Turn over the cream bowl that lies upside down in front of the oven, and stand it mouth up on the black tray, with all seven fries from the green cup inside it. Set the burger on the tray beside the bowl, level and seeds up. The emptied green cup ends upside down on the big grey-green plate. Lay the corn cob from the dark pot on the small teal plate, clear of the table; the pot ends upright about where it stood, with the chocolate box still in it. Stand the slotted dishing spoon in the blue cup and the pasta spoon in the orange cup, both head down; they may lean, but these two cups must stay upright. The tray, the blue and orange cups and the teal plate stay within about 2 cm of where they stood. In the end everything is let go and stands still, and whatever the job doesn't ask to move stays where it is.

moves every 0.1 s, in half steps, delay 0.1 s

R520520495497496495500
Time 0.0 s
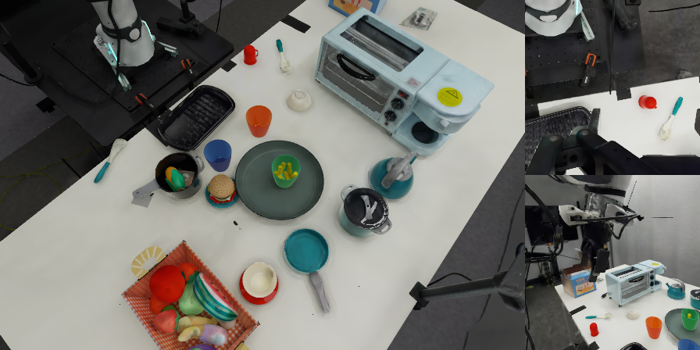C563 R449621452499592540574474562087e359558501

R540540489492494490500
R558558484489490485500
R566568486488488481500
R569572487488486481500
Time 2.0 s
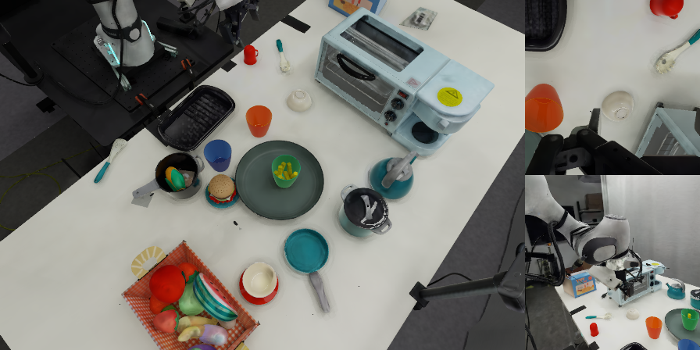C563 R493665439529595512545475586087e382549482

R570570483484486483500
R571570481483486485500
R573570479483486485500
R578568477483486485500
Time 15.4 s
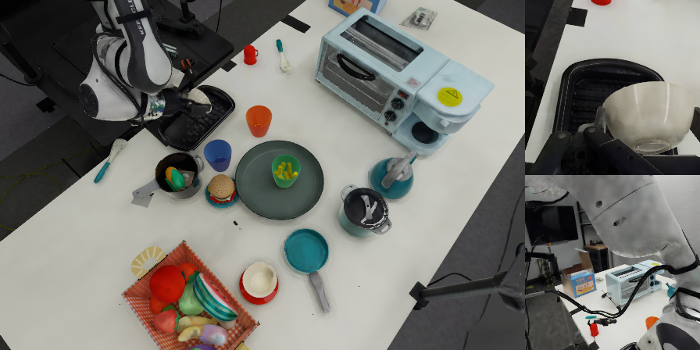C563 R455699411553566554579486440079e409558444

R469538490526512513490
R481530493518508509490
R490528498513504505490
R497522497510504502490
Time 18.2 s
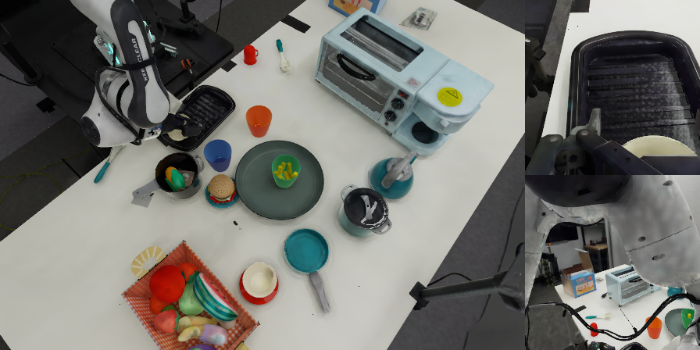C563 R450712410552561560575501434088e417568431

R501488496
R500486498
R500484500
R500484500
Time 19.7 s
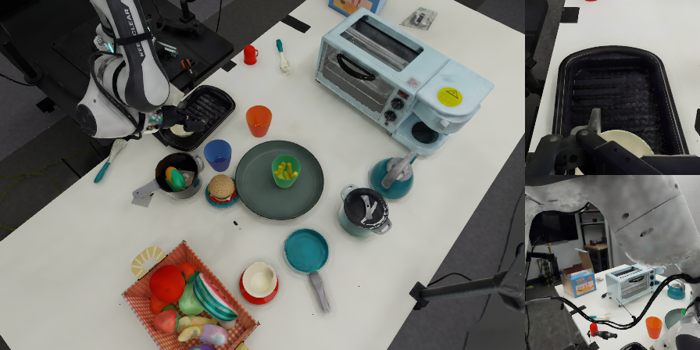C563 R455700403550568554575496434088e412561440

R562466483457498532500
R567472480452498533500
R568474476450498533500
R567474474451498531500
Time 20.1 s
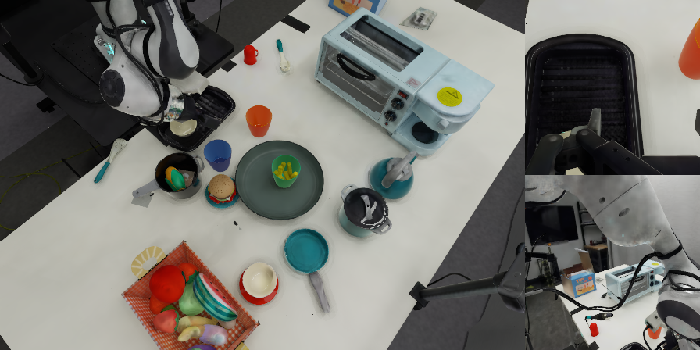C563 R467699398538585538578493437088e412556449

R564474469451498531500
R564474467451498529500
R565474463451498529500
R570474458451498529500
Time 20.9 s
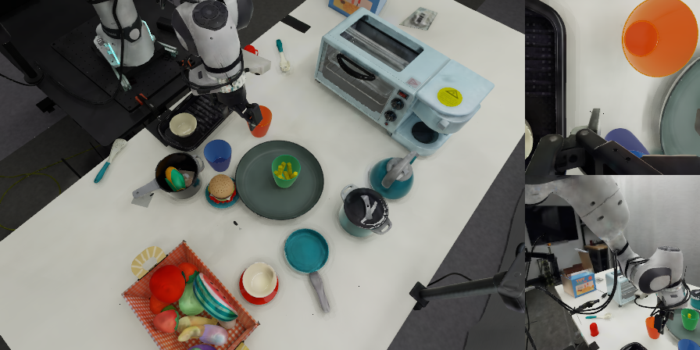C563 R486695388509600497584491446088e419556456

R581488440451498529500
R582494438451498531500
R582498438453498531500
R580502438452500533500
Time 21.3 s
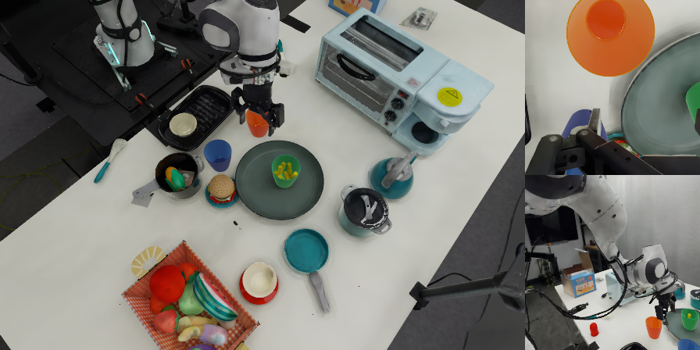C563 R499695381494596472587492451088e432563458

R580504436452500535500
R576504437452500533500
R571502442455498530500
R561498447461498525500
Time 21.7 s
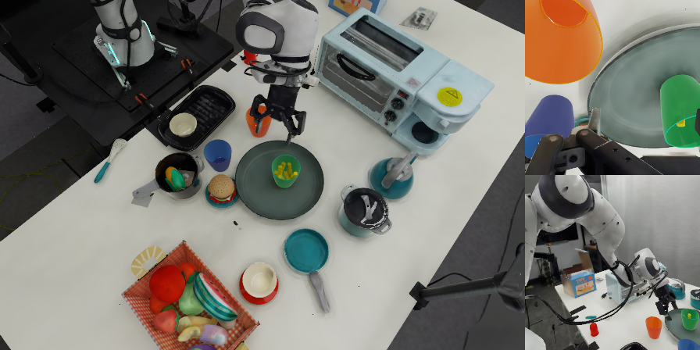C563 R509699375480587455589497454088e446572462

R542488457469500517500
R535482461474500514500
R530476464476500513500
R528472470477500511500
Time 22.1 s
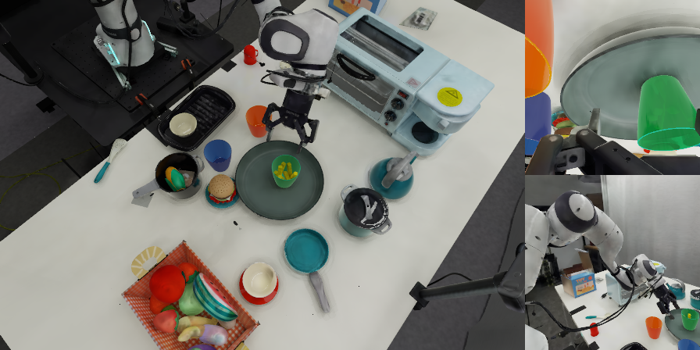C563 R515702370473580446589499455088e455582464

R527472474479500509500
R526472480479500509500
R523472481479500509500
R523472481479500509500
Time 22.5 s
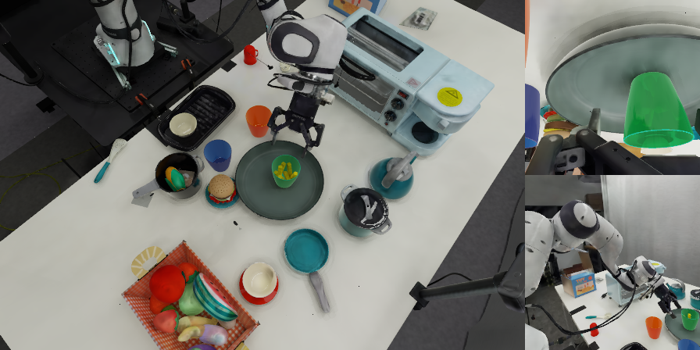C563 R517703368471576442590501455088e458586465

R521472481482500508500
R518470484484500506500
R514468487487500503500
R509464490487500501500
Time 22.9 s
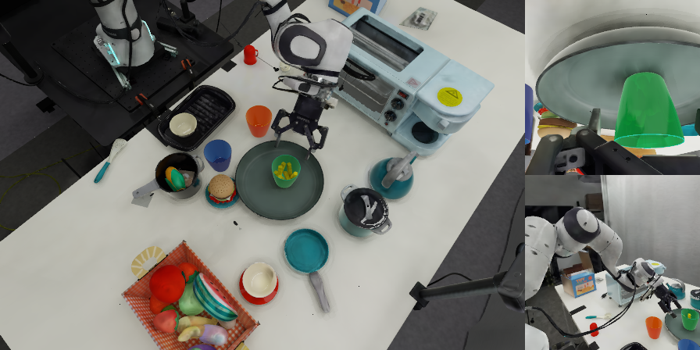C563 R520704367468572439590502456088e460590466

R506462491489500501500
R504462493490500499500
R503464495490500499500
R502470499492500500500
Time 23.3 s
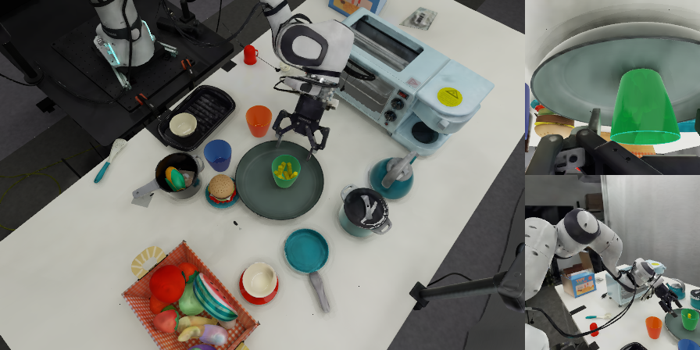C563 R520702366468570437590501456088e461591466

R501478502
R499486504
R497492503
R496496501
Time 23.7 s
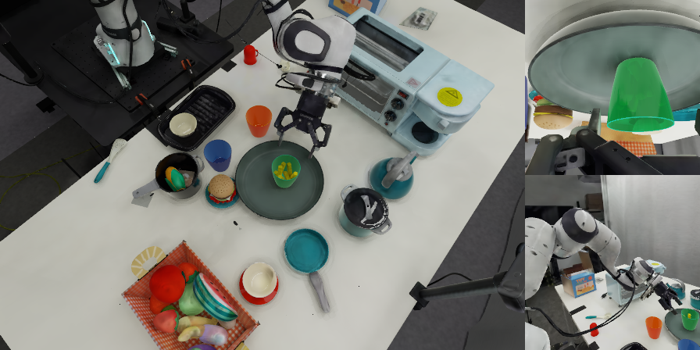C563 R521700366468568435590500456088e461590468

R496500501
R495502503
R495504503
R495504503
R497504503
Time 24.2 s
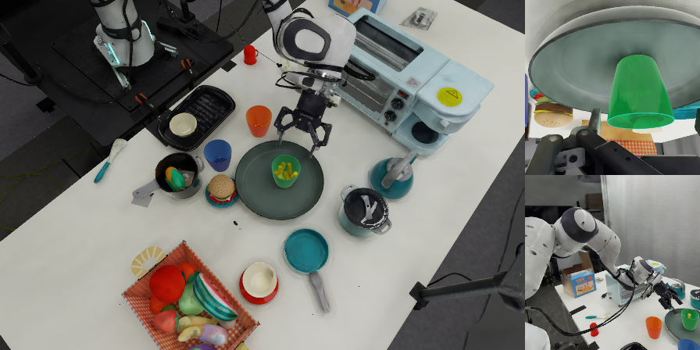C563 R521699366468568435590500456088e461590468

hold
hold
hold
R504502501
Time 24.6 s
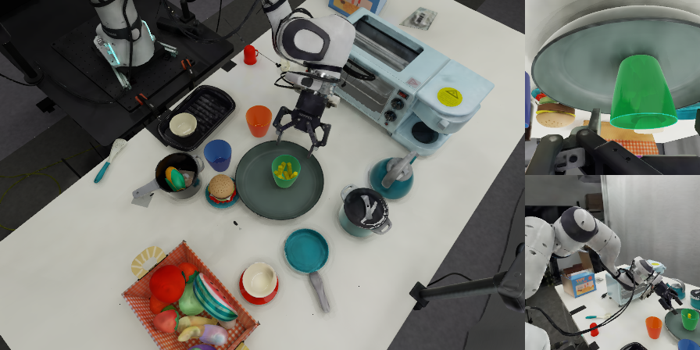C563 R520699366467569435589500455088e460589468

R504504501
hold
hold
hold
hold
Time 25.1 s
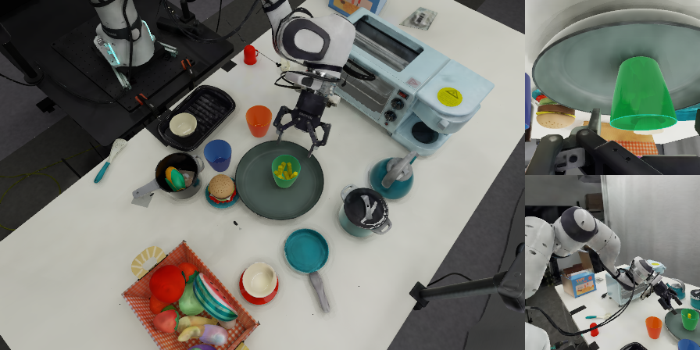C563 R520700366467569435590500455088e460589467

hold
hold
hold
hold
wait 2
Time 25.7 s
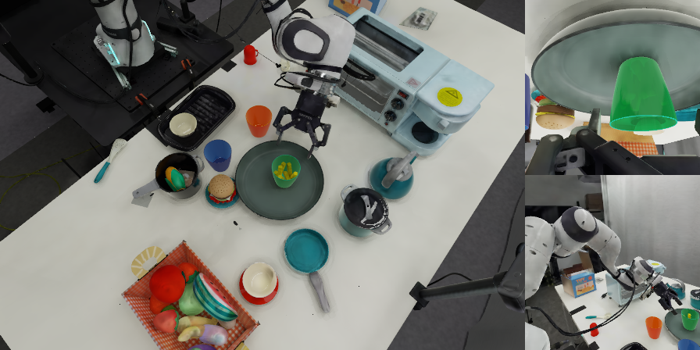C563 R520700366468569435590500456088e460590467

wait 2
R498510493
R497520489
R492530482
R491538477
R488542472
R488542472
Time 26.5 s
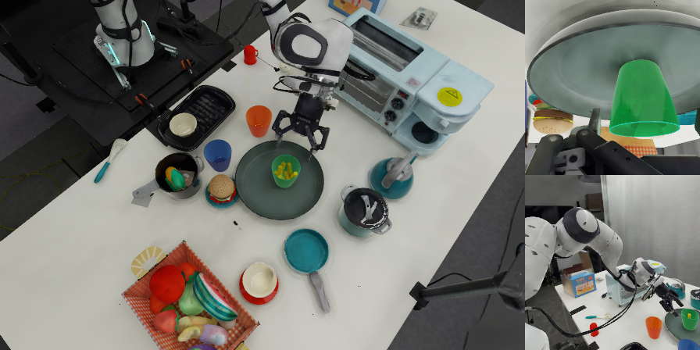C563 R519703364468570436590500456088e461591465

R489536470
R493530471
R496522474
R498518475
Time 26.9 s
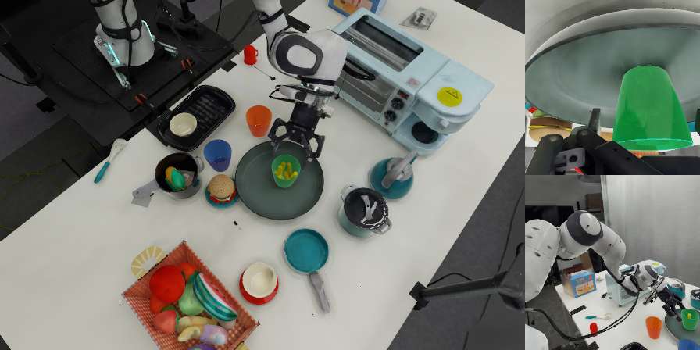C563 R517707361468570436590500456088e461592464

R500516475
R500514475
R500514475
R502514478
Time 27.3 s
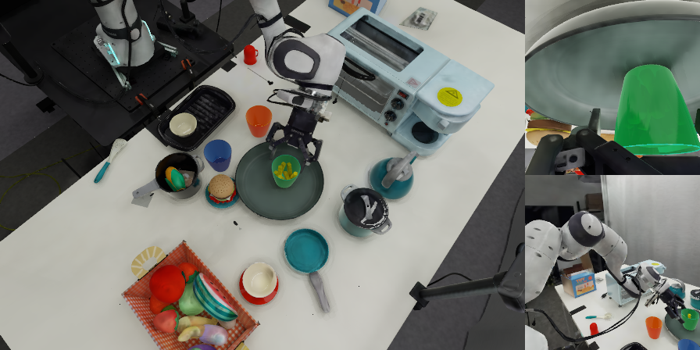C563 R515708359468570436589500455088e462593462

R503512480
R506510485
R507508487
R507508487
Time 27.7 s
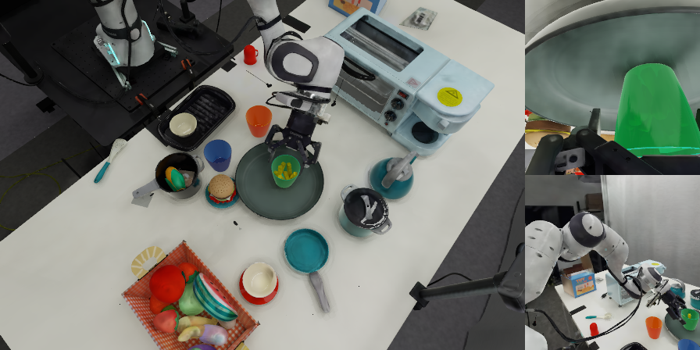C563 R515708357468570436589500455088e462594462

R507508489
R502506490
R502502492
R499498496
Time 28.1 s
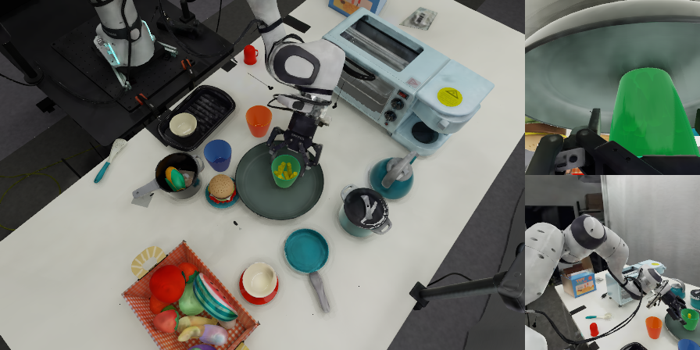C563 R516710356468569435590500456088e463596461

R499494498
R498494501
R497496503
R497498505
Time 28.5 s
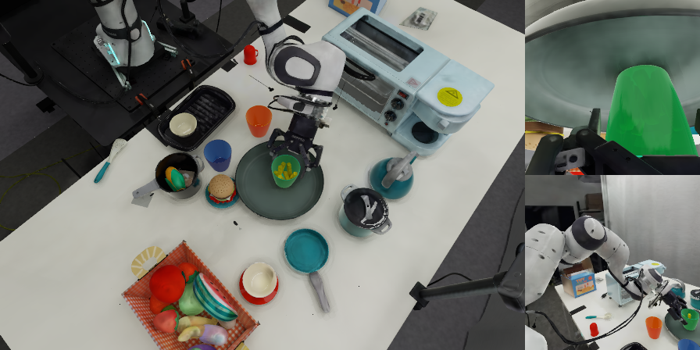C563 R516710355468569435590500456088e463596461

R497498505
R498498508
R498498508
R497498505
R497498505
R495498505
R495498505
R495500505
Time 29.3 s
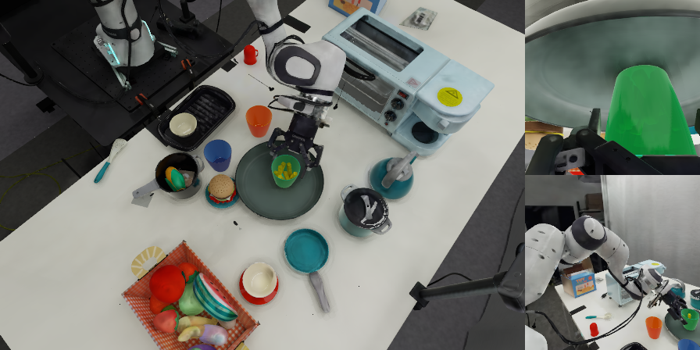C563 R516709356468569435590500456088e463596462

R495500505
R495500503
R495498503
hold
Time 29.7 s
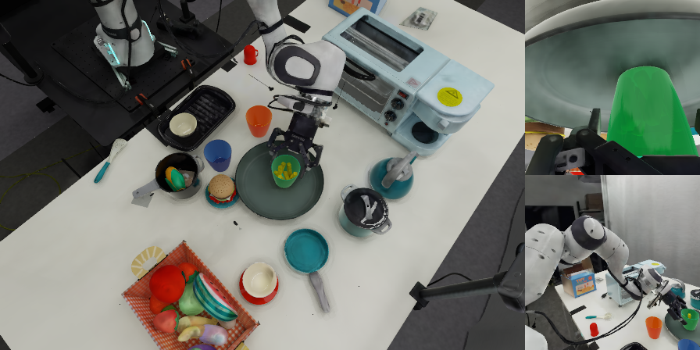C563 R516710356468569435590500456088e463596462

hold
hold
hold
hold
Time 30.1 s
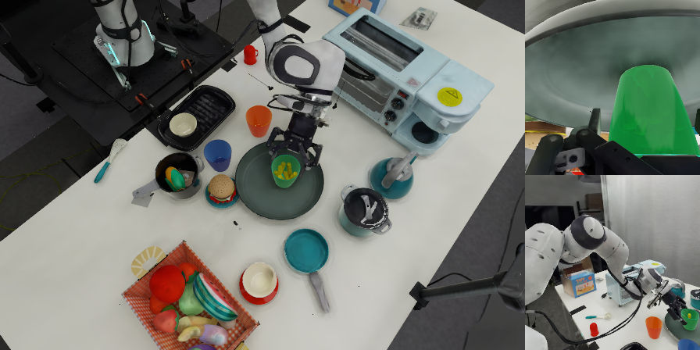C563 R516709356468569435590500456088e463596462

hold
hold
R502500499500500500460
R502498499500500500460
R502496499500500500460
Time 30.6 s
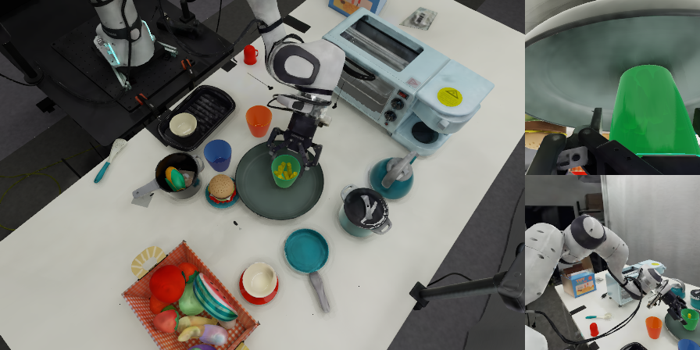C563 R516709356468569435590500456079e463596462

R502494499500500500460
R500494498500500500460
R500492498500500500460
R498490493515500491460
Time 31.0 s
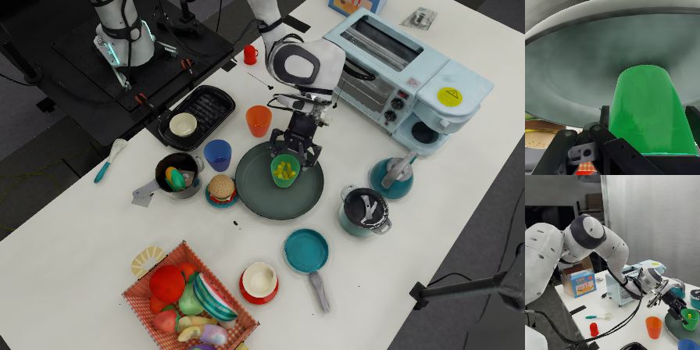C563 R516709356468569435590500456072e462595461

R495488488531500485490
R493488486543500478490
R498490483551500472490
R502492484552498468490
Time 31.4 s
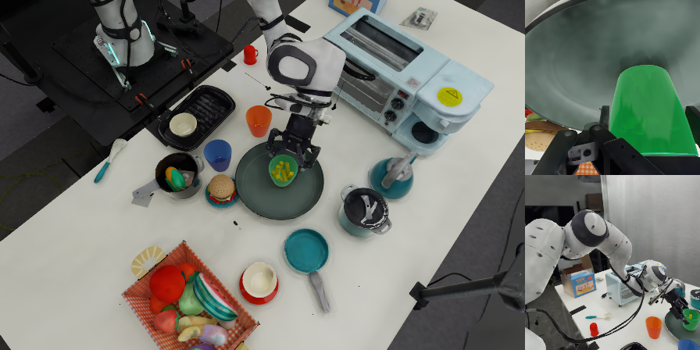C563 R514708355471580448589503455072e458591455

R505494487552498468490
R506498491550498467490
R508500492550498467490
R507506487549500469490
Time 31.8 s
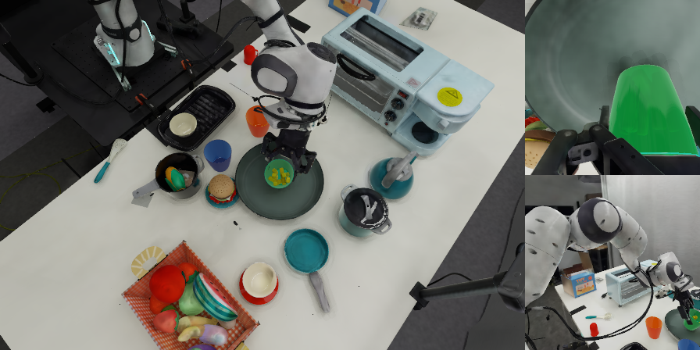C563 R513707354483594471589502455072e450585443

R507508481549500469490
R504514476549502471490
R503518472548502473490
R504522468545502476490
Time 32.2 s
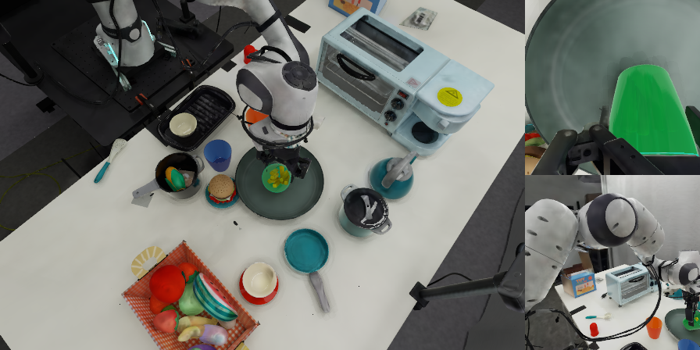C563 R512707354495600493590501456072e443585434

R505530464541502477490
R507538463518504488490
R508544461496504499490
R508544467477504509490
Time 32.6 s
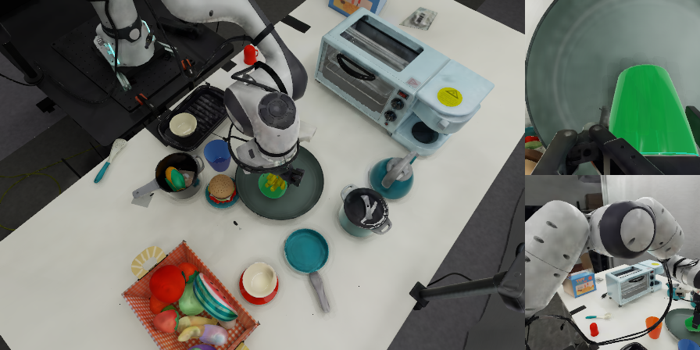C563 R510709351504599510590500457072e439588427

R506550468465504516490
R501558463455506522490
R495562464451508523490
R490566465449508522490
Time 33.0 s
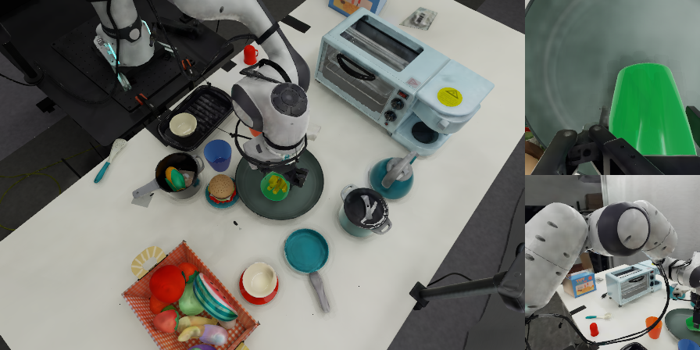C563 R511709349496600495591502458072e443589430

R488568466449508520490
R489568470449506520490
R490566475449506520490
R491560477451506521490
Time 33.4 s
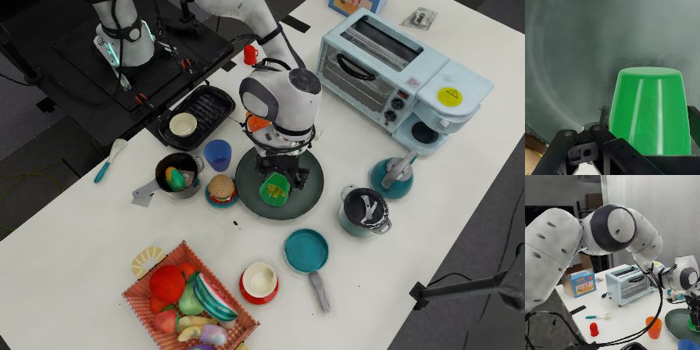C563 R510713346487596475591502458072e449590437

R493556480452504519490
R494532482459504516490
R494516482464502512490
R496492484469502509490
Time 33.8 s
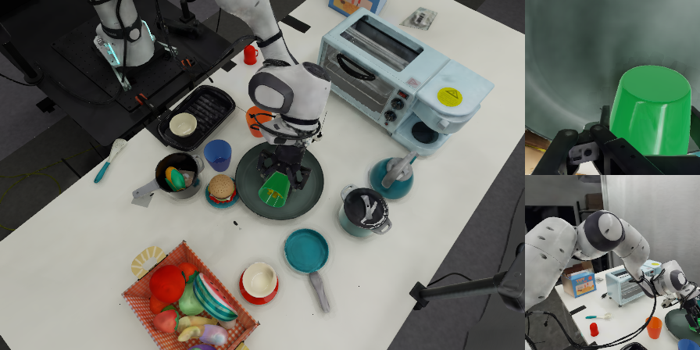C563 R510714345476586455590503456071e457594447

R498468485469502509490
R500446485469502509490
R502430486469502509490
R501448490476502506490
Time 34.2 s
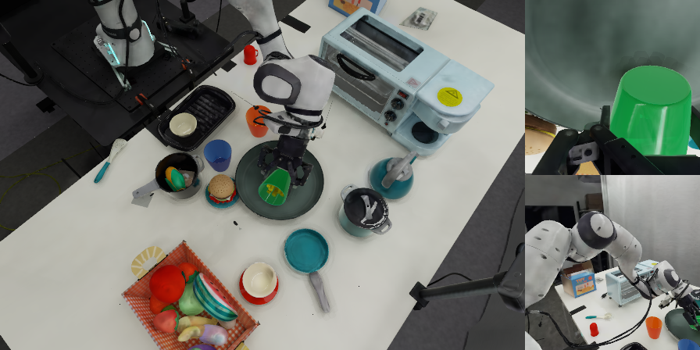C563 R510708344472579445590502457071e460594453

R498468493483502504490
R496486493489502501490
R492494490492504500490
R494494490494504500490
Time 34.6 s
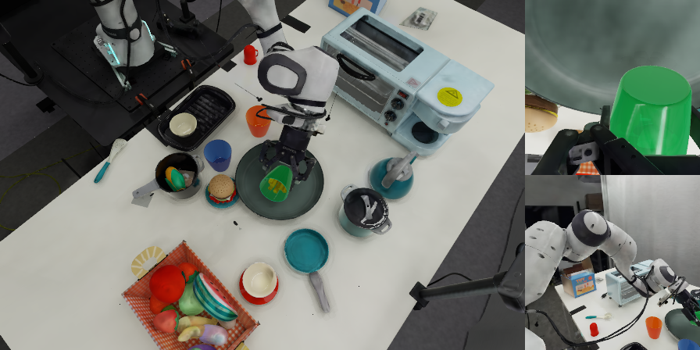C563 R510705344470576442590502457071e460594457

R496494491494502499490
R500496494
R501498496
hold
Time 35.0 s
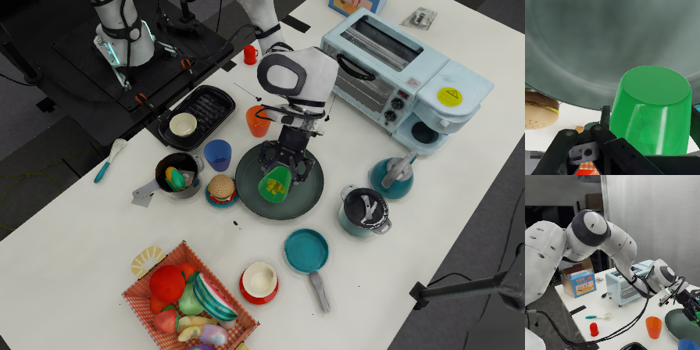C563 R509704343470574440590501456071e460594457

hold
hold
R485490519501508502490
R469482540505518505490
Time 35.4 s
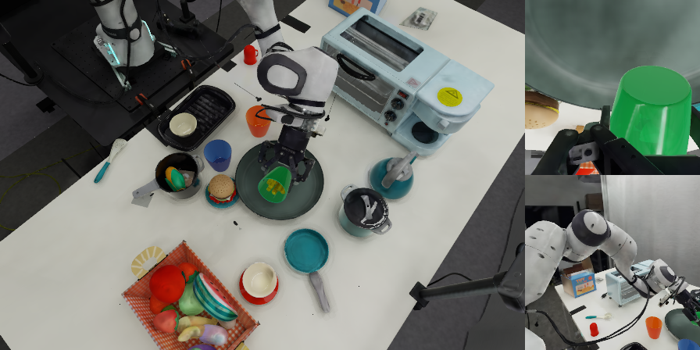C563 R509704343469574440589500455071e460593457

R454472560506526508490
R450466576510528509490
R447464586510530509490
R444466589513532507490
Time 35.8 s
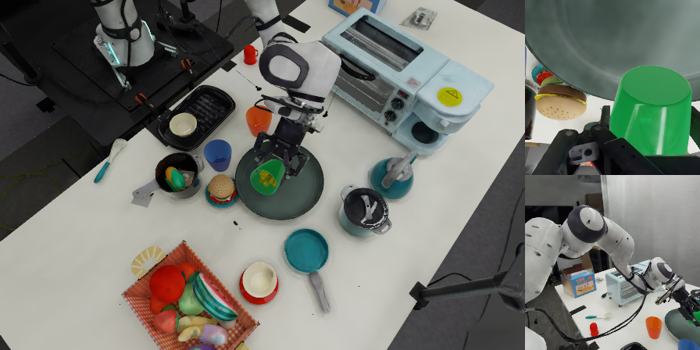C563 R502699350459573445583506445071e459589460

R442468589513532507490
R441470586513532507490
R441470584513534505490
R441470584513534505490
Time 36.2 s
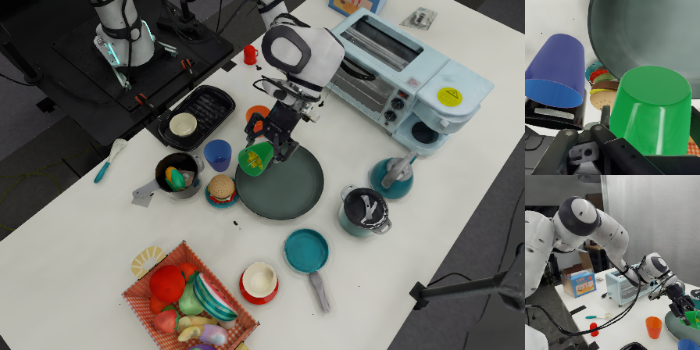C563 R493694361447572456573512433071e456583463

R443472585513534505490
R445474585513534505490
R445480587514534503490
R445484587514534503490
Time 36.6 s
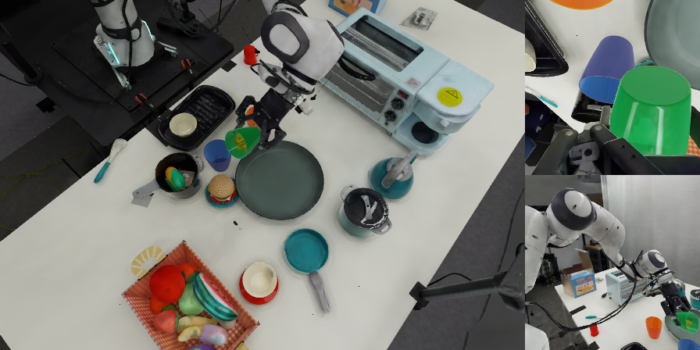C563 R486690371439572467563518424071e453579464

R445488587514534503490
R444490589514534503490
R447498588514534502490
R449506588514536502490
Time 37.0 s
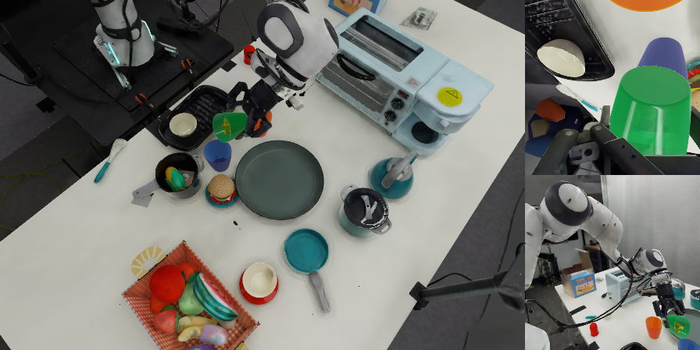C563 R476688383431570482547525416071e450576465

R451516587514536502490
R454524585514534502490
R454532583514534502490
R456536584515534500490
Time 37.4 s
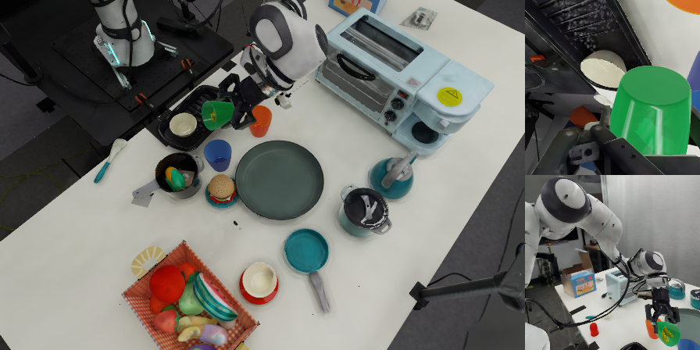C563 R468691392428569496535531411071e449574466

R459538580515532498490
R462536577516532496490
R467534564516528487490
R473532551518524480490
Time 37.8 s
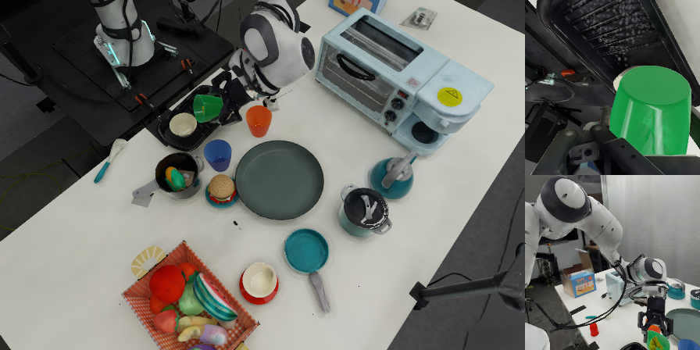C563 R460696402427567509522537410071e448574465

R482530530517518467490
R490530516518512455490
R496524509519508449490
R499518506520504447490
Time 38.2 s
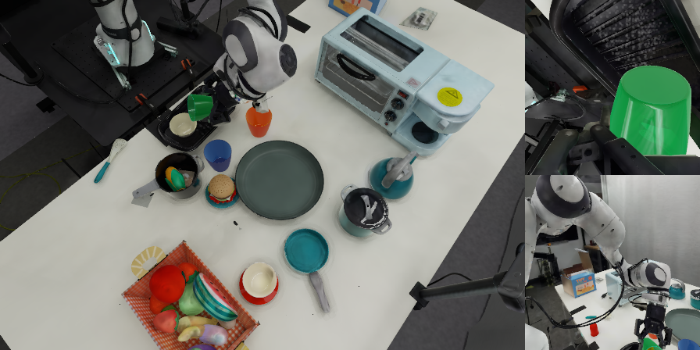C563 R454701406436575520520541411071e443569463

R501510504520504447490
R503506505517502449490
R505502503517502451490
R506500501515502450490
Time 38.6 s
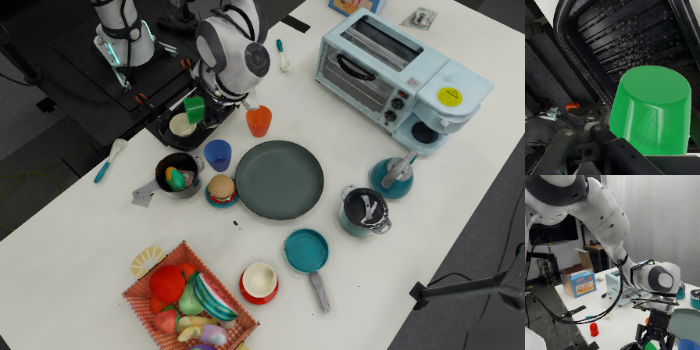C563 R452703406453584527528543414071e434563459

R508498500514502452490
R507496498514504454490
R507494496511504455490
R508494494511502455490
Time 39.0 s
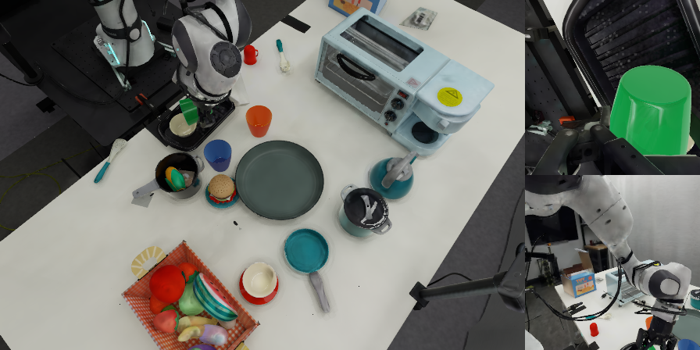C563 R450703407468589533535543417071e426559457

R508492492511502455490
R508492492511502455490
R507492487509504455490
R506492485509504457490
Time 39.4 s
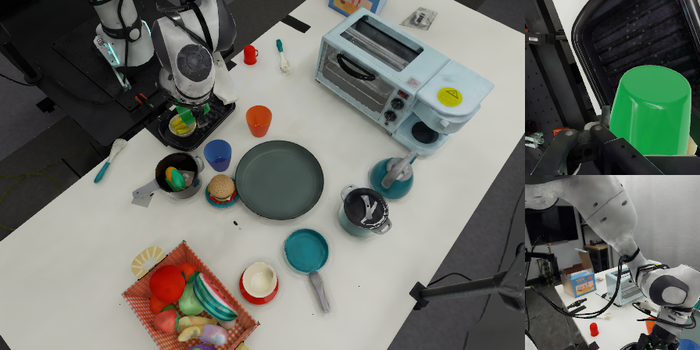C563 R449702407482590539542543420071e421557456

R506490485509504457490
R506490485506504458490
R506482483505504462490
R506472483505502464490
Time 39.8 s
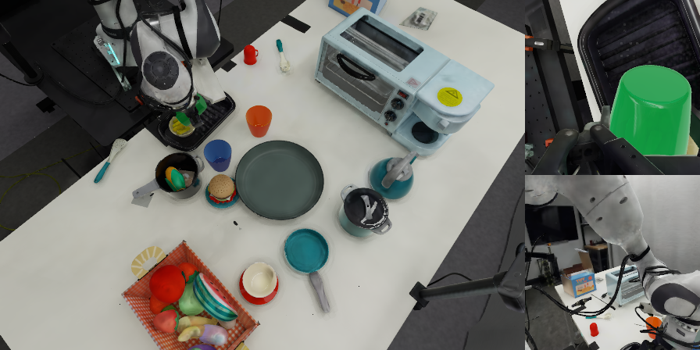C563 R447701407500589545549539422071e415555454

R510456484503502472490
R512440486502504476490
R513424489503504480490
R509416490502504482490
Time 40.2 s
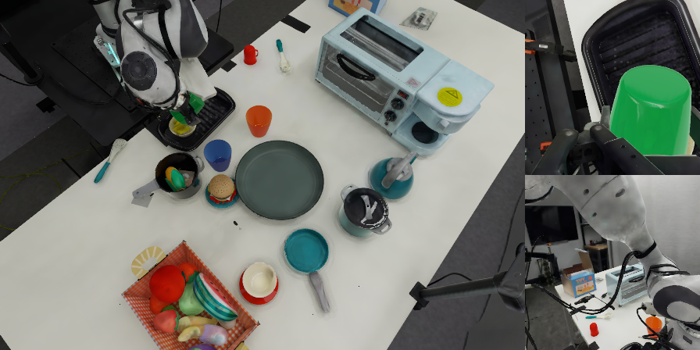C563 R448696406508588546553536423071e410554455

R502434490501504488490
R499454489500504492490
R498474491501506496490
R498486491
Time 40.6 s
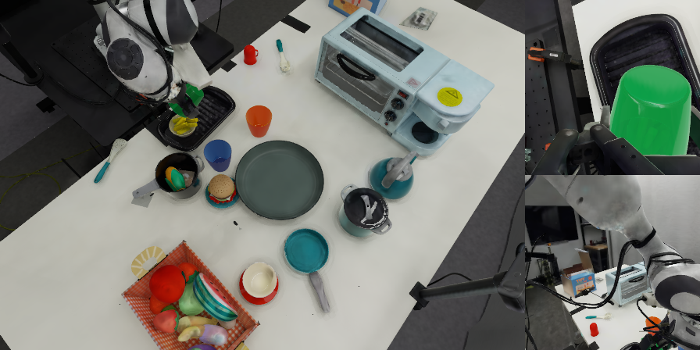C563 R449689406512588547555533423071e403552457

R499492489
R497494487
R499492487
R501494490
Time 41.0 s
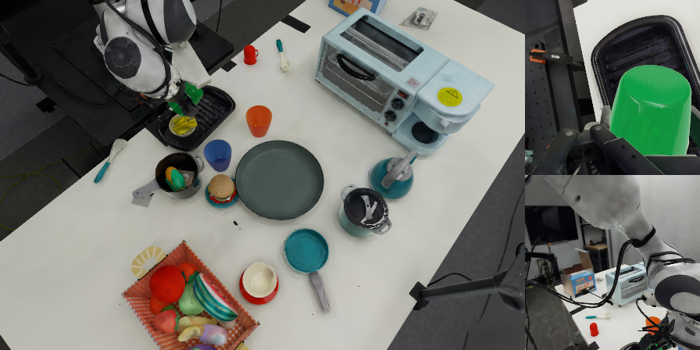C563 R448689406513588547554533423071e402551457

R502494490
R504494493
R505496495
R502500499
